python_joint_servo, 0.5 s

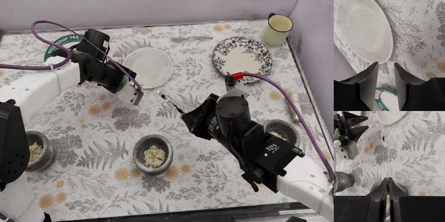R joints 41 69 44 -3 9 51, 285 -58 169, 76 45 -47, 6 -77 -63, 2. L joints -17 112 84 -34 23 105, 457 135 82, 31 -49 -81, -71 45 -54, 28. Camera -11 -11 746, 47 1 -88, 2 -100 0
right.servo_j([0.709, 1.202, 0.760, -0.060, 0.154, 0.896])
right.gripper.move(0.002)
left.servo_j([-0.291, 1.958, 1.469, -0.599, 0.397, 1.827])
left.gripper.move(0.028)

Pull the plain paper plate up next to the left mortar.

right.servo_j([0.629, 1.114, 0.792, -0.183, -0.016, 1.581])
right.gripper.move(0.000)
left.servo_j([-0.283, 1.981, 1.387, -0.450, 0.437, 1.881])
left.gripper.move(0.029)
